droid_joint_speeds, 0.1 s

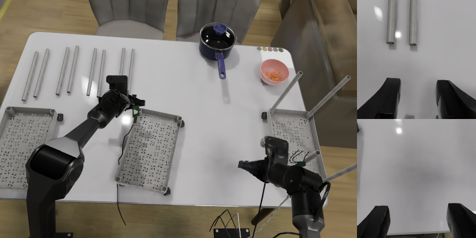R joints -12 63 -51 19 54 -6, 254 -268 197, 42 19 -89, -5 -97 -23, 50. L joints -21 126 -95 22 35 -39, 512 155 92, 58 2 -81, 1 -100 -1, 30. Camera -3 -2 919, 48 -4 -88, 5 -100 8

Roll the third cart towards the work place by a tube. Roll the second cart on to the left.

[-0.64, -0.27, 0.15, 0.35, 0.07, -0.79, 0.45, -0.06, -0.22, 0.29, -0.02, -0.05, 0.02, 0.68]
